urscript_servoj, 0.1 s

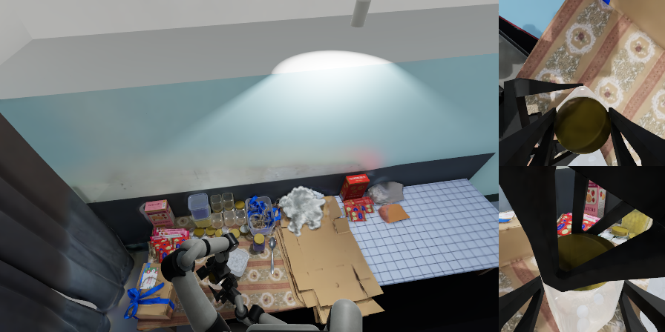R joints 15 3 -57 -79 -13 -13 7, 319 258 73, 63 77 -8, 77 -63 -1, 75. L joints 55 161 59 -114 -74 -72 7, 317 264 116, -29 36 -89, 78 63 0, 56. Camera -80 65 1283, 68 3 -73, 1 -100 -3
servoj([0.2544, 0.0568, -1.0002, -1.3728, -0.2186, -0.2344, 0.1299]) # right
rq_move(41) # right
servoj([0.9629, 2.8163, 1.0327, -1.9963, -1.2856, -1.2650, 0.1273]) # left
rq_move(95) # left

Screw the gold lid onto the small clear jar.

servoj([0.2548, 0.0542, -0.9993, -1.3657, -0.2234, -0.2453, 0.1277]) # right
rq_move(112) # right
servoj([0.9593, 2.8116, 1.0325, -2.0014, -1.2738, -1.2620, 0.1125]) # left
rq_move(49) # left
